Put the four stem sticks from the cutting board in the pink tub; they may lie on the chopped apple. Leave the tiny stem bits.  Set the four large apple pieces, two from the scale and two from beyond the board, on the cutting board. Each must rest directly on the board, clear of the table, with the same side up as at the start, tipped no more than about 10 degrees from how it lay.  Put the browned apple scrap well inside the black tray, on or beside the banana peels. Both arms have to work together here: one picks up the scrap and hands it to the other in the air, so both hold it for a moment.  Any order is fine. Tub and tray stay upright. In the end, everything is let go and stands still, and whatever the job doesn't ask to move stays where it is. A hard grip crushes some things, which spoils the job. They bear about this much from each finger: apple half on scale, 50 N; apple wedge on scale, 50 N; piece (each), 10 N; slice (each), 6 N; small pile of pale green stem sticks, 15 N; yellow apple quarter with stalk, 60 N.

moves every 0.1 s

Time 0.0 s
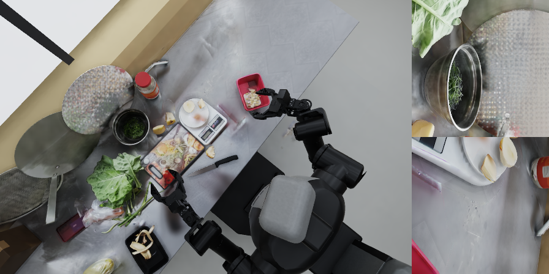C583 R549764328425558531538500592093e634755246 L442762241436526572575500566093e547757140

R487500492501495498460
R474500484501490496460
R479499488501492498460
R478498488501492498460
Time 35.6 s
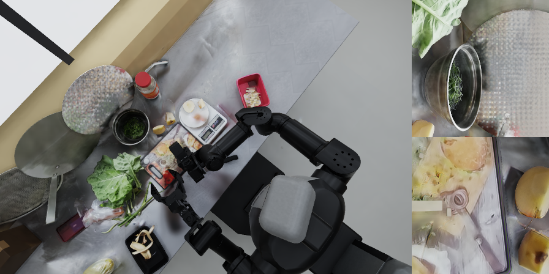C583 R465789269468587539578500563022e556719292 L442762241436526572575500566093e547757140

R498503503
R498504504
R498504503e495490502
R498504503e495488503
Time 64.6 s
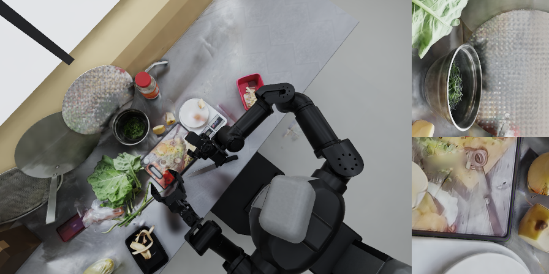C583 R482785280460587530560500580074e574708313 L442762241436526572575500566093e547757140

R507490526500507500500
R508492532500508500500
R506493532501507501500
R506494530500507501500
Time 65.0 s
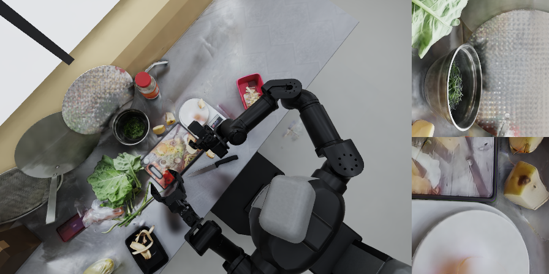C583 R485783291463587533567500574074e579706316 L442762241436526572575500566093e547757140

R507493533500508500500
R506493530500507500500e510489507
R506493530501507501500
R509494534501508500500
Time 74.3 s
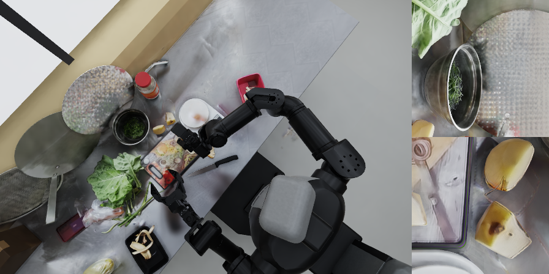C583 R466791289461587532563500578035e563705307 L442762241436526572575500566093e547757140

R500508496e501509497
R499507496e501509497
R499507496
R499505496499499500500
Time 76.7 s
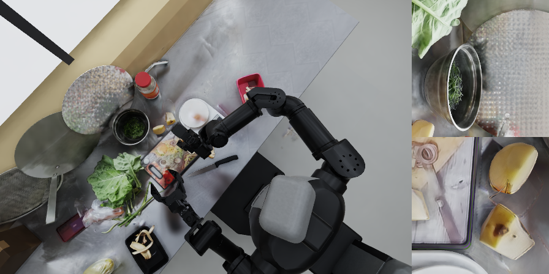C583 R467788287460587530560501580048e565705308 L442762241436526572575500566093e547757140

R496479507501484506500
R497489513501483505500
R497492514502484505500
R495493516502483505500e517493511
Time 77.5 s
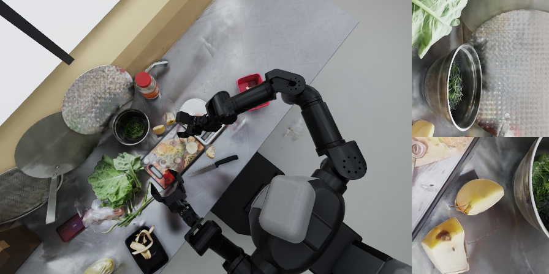C583 R462781298438578504512505599048e576696317 L442762241436526572575500566093e547757140

R491499530502484505500
R496500522501491502500
R497501519501492502500
R495501516501488503500
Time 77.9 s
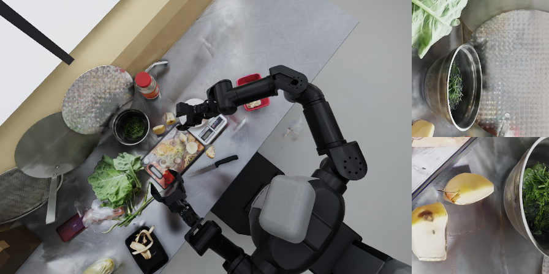C583 R459781305434575493494504600048e578694318 L442762241436526572575500566093e547757140

R496502518502491502500
R496501515501491503500
R496502510501490503500e500506499
R498504512501492502500
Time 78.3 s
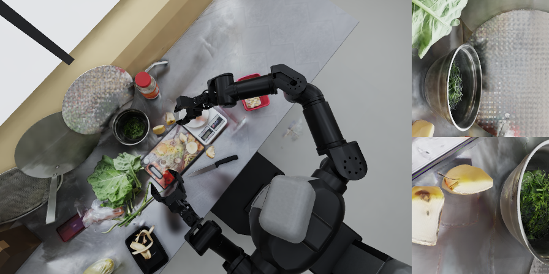C583 R458782311433572484480502598048e578695318 L442762241436526572575500566093e547757140

R498503507500494502500
R498501504501497501500
R500503502500496500500
R499503502500494501500
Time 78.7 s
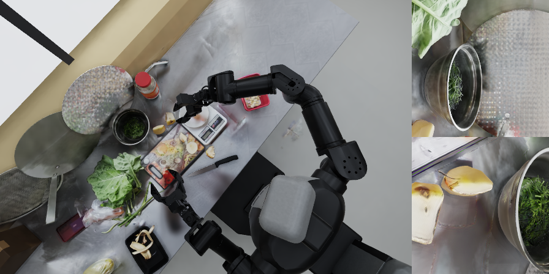C583 R457782312433571479472502596048e577696318 L442762241436526572575500566093e547757140

R499504506501494502500
R500505504501493502500
R500505504501493501500
R500504503500497500500
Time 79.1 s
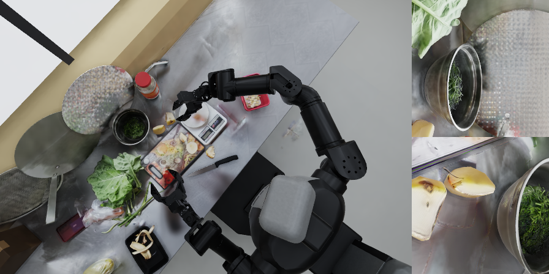C583 R456783314433569474464500593048e576698317 L442762241436526572575500566093e547757140

R499502501
hold
hold
hold
hold
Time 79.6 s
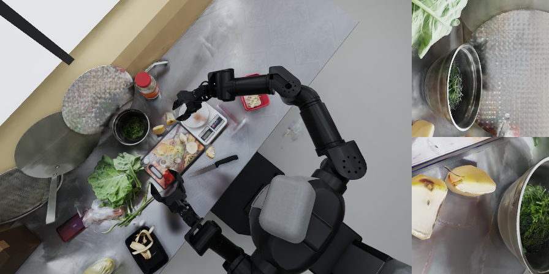C583 R456783314433569474464500593048e575698316 L442762241436526572575500566093e547757140

R497503498500500500540
R494505498500500500540
R492506497500500500533
R493505498500500500516
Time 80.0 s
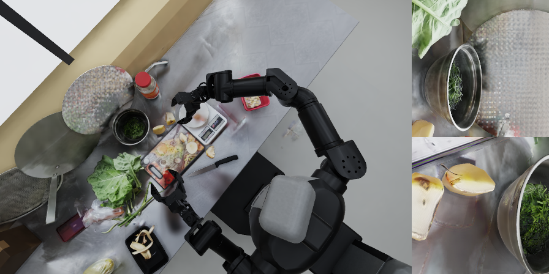C583 R454785314433569474464500593088e573699315 L442762241436526572575500566093e547757140

R493505497500500500505
R493506497
R493506497
R493507498
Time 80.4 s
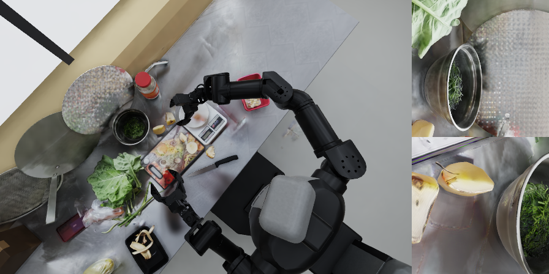C583 R451788312433570474464500593091e570701313 L442762241436526572575500566093e547757140

R493507498
R493507497
R495504498
R494504498
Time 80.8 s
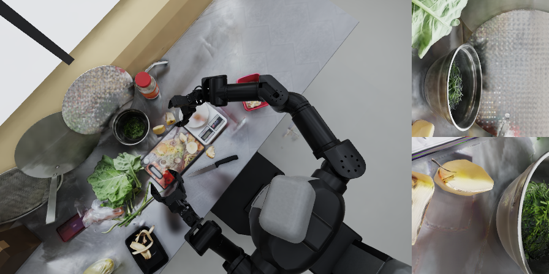C583 R449790312433570474464500593091e567704310 L442762241436526572575500566093e547757140

R493505498
R493506497
R494506498
R495504499
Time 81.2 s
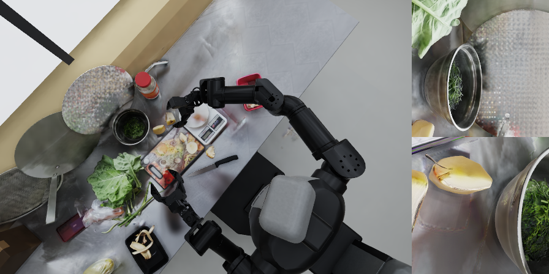C583 R447793311433570474464500593091e564706307 L442762241436526572575500566093e547757140

R496504499
R496503499
R496503498
R496503498
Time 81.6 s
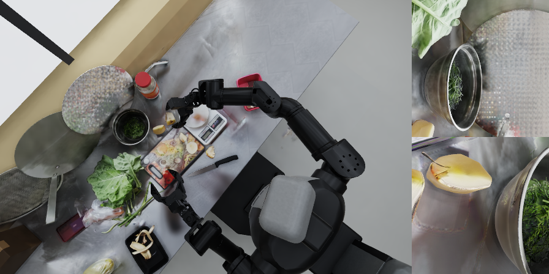C583 R445794310433570474464500593091e562707305 L442762241436526572575500566093e547757140

R497502499
hold
hold
hold
hold
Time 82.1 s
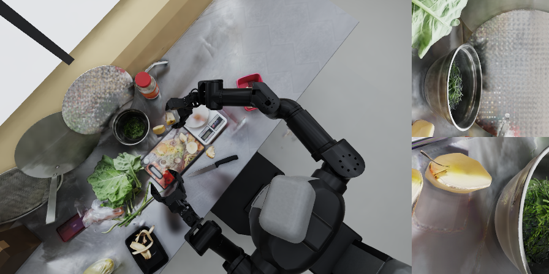C583 R445795310433570474464500593091e561707305 L442762241436526572575500566093e547757140

R500500500500500500481
R500500500500500500481
R500500500500500500484
R500500500500500500493
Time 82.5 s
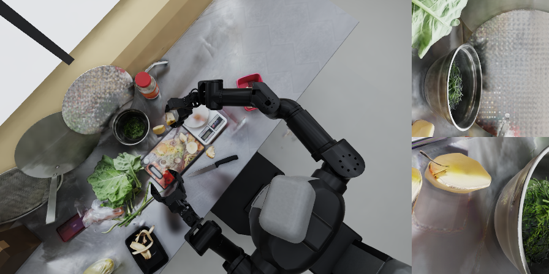C583 R445794310433569474464500593074e561707305 L442762241436526572575500566093e547757140

hold
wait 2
R500494502
R499488505
R498474508
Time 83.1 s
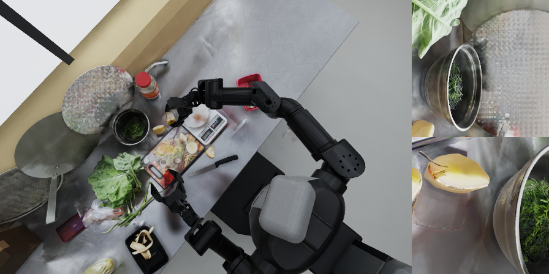C583 R445792311434570473464501593074e562706305 L442762241436526572575500566093e547757140

R498465508
R497474506
R497489503
hold
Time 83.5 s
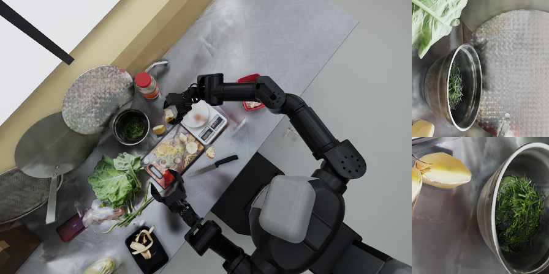C583 R445785312433570474464500593074e563701308 L442762241436526572575500566093e547757140

hold
R500492487
R501485474
R499485478
R499489478
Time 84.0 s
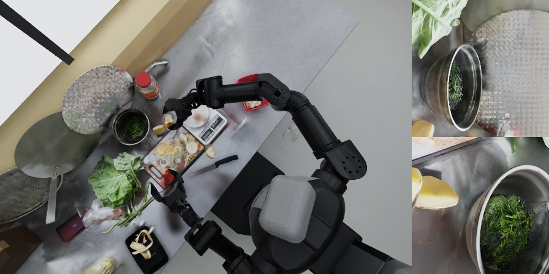C583 R445781304433570474464500593074e565698311 L442762241436526572575500566093e547757140

R501494473
R500493468
R500495468
R501498468
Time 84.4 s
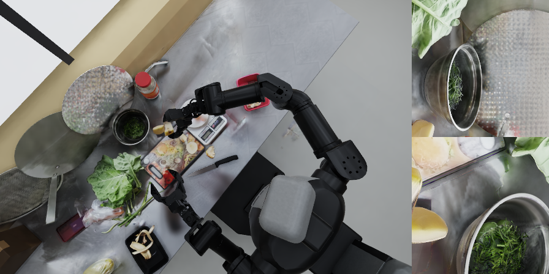C583 R445780292433570474464500593074e566698312 L442762241436526572575500566093e547757140

R501498469e502507500
R501504470e501512498
R500509471
R502511471
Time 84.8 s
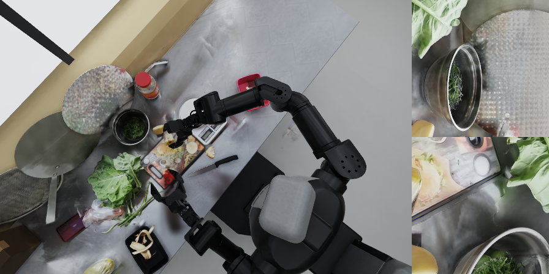C583 R446782281433570474464500593074e566701311 L442762241436526572575500566093e547757140

R501506482
R500509491
R500512495
R501514495
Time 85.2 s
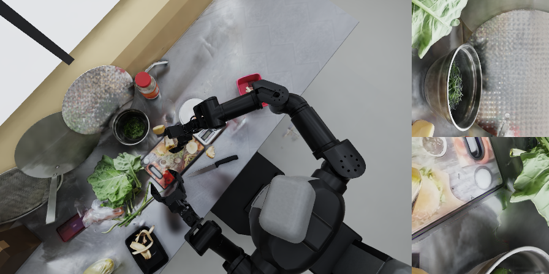C583 R446786276433569474464501593074e565703309 L442762241436526572575500566093e547757140

R501513497
R501510498
R501509498
R500507498
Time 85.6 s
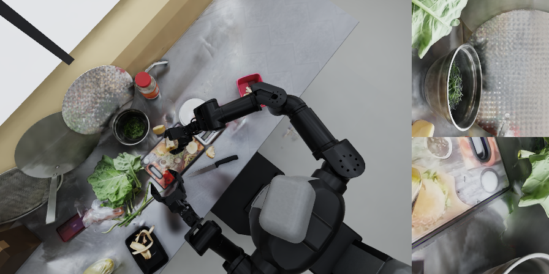C583 R446789275433569473464501593074e565705308 L442762241436526572575500566093e547757140

R500507499
R500506499
R501506499
R501505499
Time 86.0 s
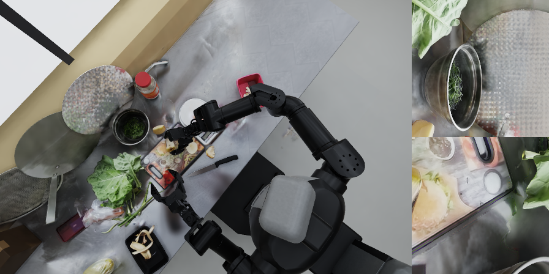C583 R446791274433569473464501593074e565706308 L442762241436526572575500566093e547757140

R501504500
R500502501
hold
hold
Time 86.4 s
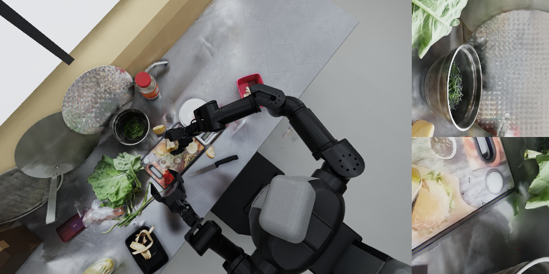C583 R446792274433569474464501593074e565707307 L442762241436526572575500566093e547757140

hold
R500500500500499500515 L500500500500500500474
R500500500500499500515 L500500500500500500474
R500500501500500500512 L500500500500500500478
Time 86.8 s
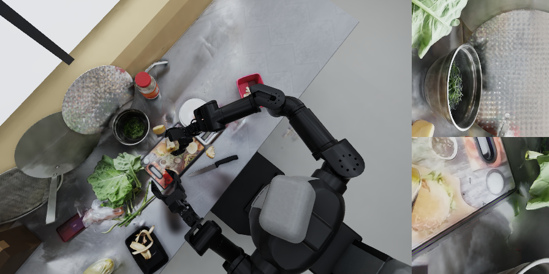C583 R446792274433569473463501593085e564707307 L442762241436526572575500566072e547757140

R500500500500500500505 L500500500500500500491
hold
hold
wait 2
R506486502 L500500513497499497500
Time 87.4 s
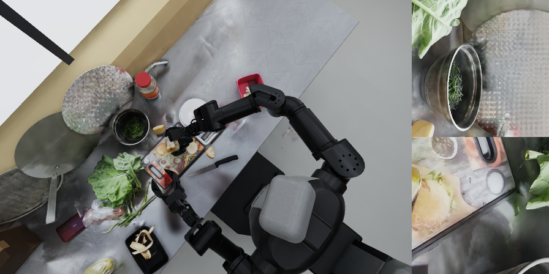C583 R447792274433570473463501593088e565706308 L442763241436528571575500567067e546757140

R512473505 L500501526494498494500
R508476506 L500492525497500497500e471506515
R511477506 L500492524498500497500e469504514
R519475507501500498500 L499499524494498495500
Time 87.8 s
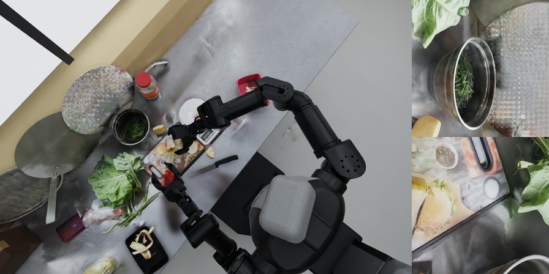C583 R453783276434571473463501593088e570701313 L442764249437538567573500569067e536759148

R520469512 L501496532495499494500
R510477506501500500500e513492509 L500494523498500496500e476501523
R516484507501500498500 L499496523497499496500e474498526
R524483508501500496500 L497501526493498494500
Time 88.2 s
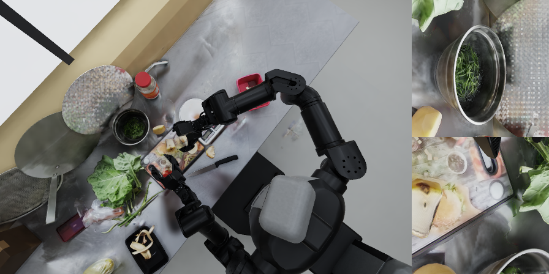C583 R460775279437573474463501593088e577696317 L441764259438548563571499570067e526760161

R523480512502500496500 L501496533495499494500
R524483512502500497500 L500498533495499494500
R529488513502500497500 L500504533493498492500e468485538
R527492513501501497500e523497508 L499503530494498493500
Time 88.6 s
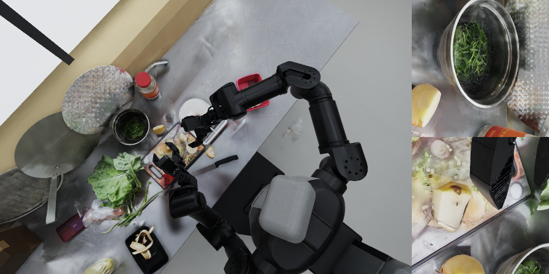C583 R471770284441577476463500593088e585691321 L442765272443559557569498572067e517756179

R528495512501500497500e524500507 L495509526493498494500
R530497512501500497500 L498515528492498492500
R528499511 L499514525493498493500
R528498511501500497500 L498517522493498493500
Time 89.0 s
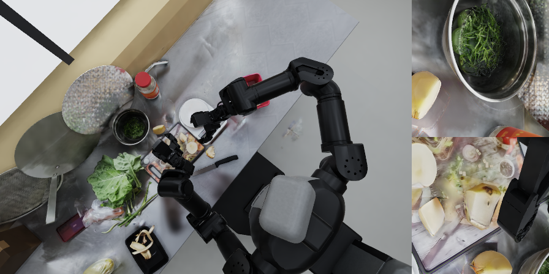C583 R483769289444580478463501593088e594690324 L441770281447570548566498575067e507749188

R530500512502500496500 L500521522493498493500
R527499511502500497500 L500520519493499494500
R517499506 L501512512496500496500
R513500506501500499500 L500510509497499497500
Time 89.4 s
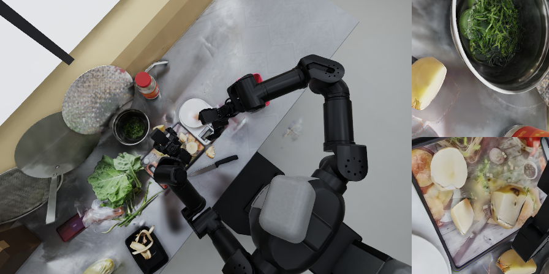C583 R492769293447582479463500593088e601688325 L441777288452577542565499576067e501743194

R514500506501500498500 L500511509497499497500e486488504
R515500506 L501511509496499497500e485488504
R511499505e510504500 L497509504496499498500
R510501504500500499500e508505500 L499507505498500498500
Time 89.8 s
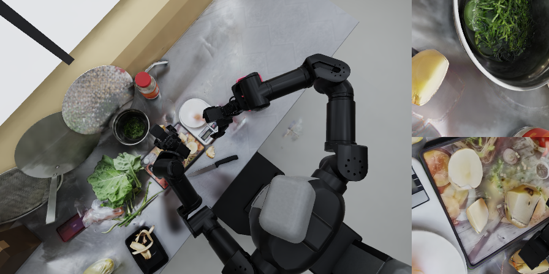C583 R497769295449584480463500593088e605688325 L441780290455581538564499577067e496739195

R507500502 L500506505499500498500
R506500502500500499500 L501505504e489492499
R506500503 L501504504498500499500e486491497
R505499502 L497505500497499500500
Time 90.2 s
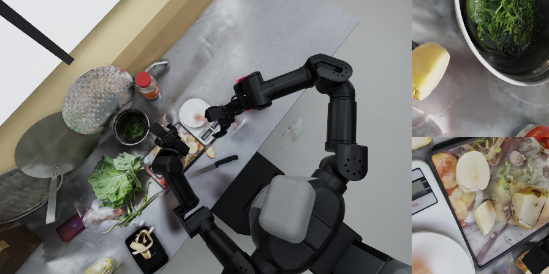C583 R499769296450584480463501593088e607688325 L441782292457582537563499577067e493737196

R505499503501500499500 L498504502
R505500502 L500504502499500499500
R502499501 L501502502e491493499
Le492494497
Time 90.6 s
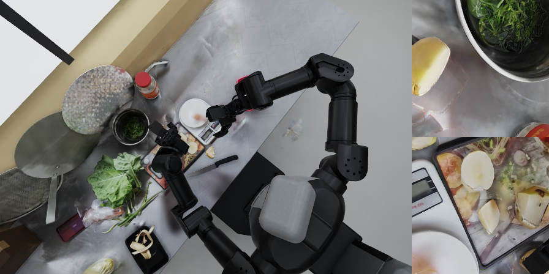C583 R500769296451585480463500593088e607688325 L442783293458583536563498577067e492735196

L497501498
hold
hold
hold
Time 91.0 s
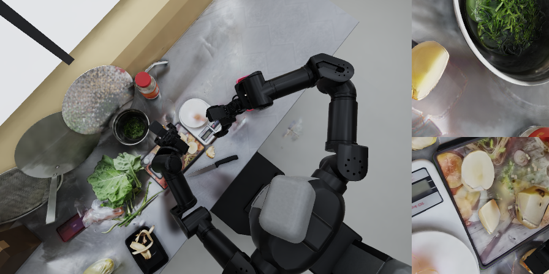C583 R501769296451585480463500593088e608688325 L441783293457583536563499577067e491734196

hold
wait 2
L497502501500500500514
L494505503500500500514
L493507503499500501511
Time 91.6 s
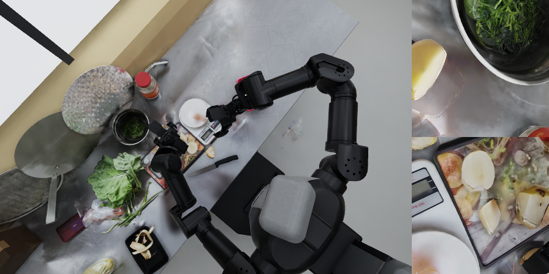C583 R501769296451585480463500593088e608688325 L440785294457583536563499577078e490733196

L494507503499500501505e490491499
L496507504e489491498
L493508501
L495509502
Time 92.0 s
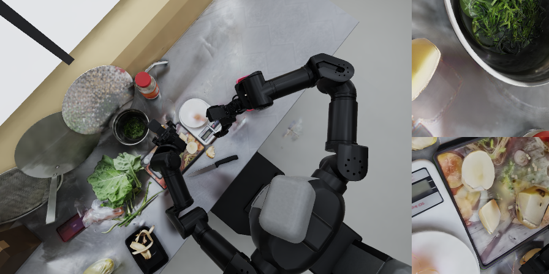C583 R501769296451585480463500593088e608688325 L438788295457583535563500577081e487731196

L495508503
L496508504
L498507504e494493501
L497507503e493492500
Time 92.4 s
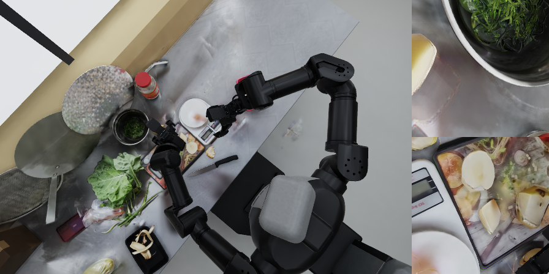C583 R501769296451585480463500593088e608688325 L437791297457583536563499577081e486729197

L494507501
L495508501
L497507503
L498506504
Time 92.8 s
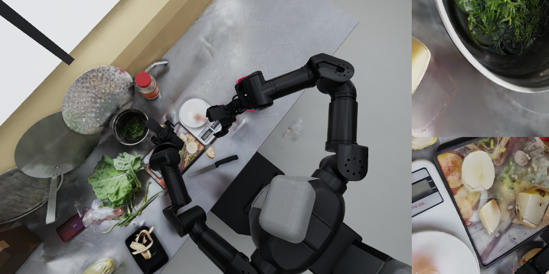C583 R501769296451585480463500593088e608688325 L435794297457583535563500577081e485727198

L498506504
L497506503e496492503
L499503502e495493501
L497501499
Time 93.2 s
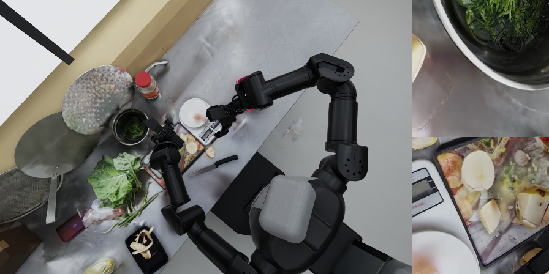C583 R501769296451585480463500593088e608688325 L434795299457583535563500577081e485725199

hold
hold
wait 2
L500500500500500500494
L500500500500500500494
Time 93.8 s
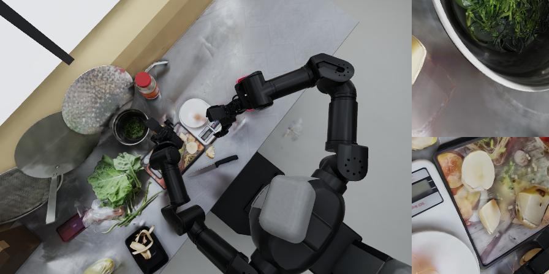C583 R501769296451585480463500593088e608688325 L434796298457583535563500577079e485725199

L500500500500500500488
L500500500500500500488
L500500500500500500488
L500500500500500500488
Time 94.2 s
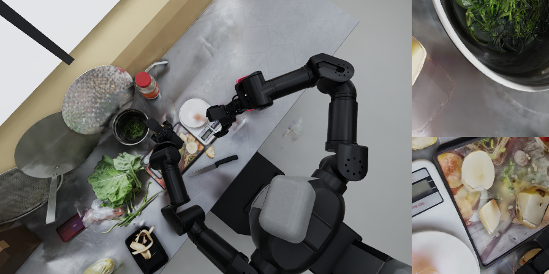C583 R501769296451585480463500593088e608688325 L434796298457583535563500577066e485725199

L500500500500500500488
L500500500500500500488
L500500500500500500494
L500500500500500500494
